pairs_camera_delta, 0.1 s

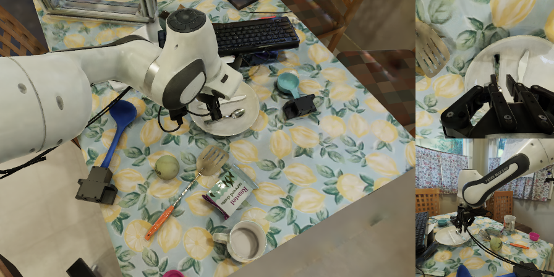R 20 -77 772, 16 38 91, -25 -88 41, 19. Camera 717, 0 -45 -89

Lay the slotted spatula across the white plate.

position x=-18 y=+12 z=-61 rotation rx=-1.2 ry=-2.7 rz=-5.3 grip=-1
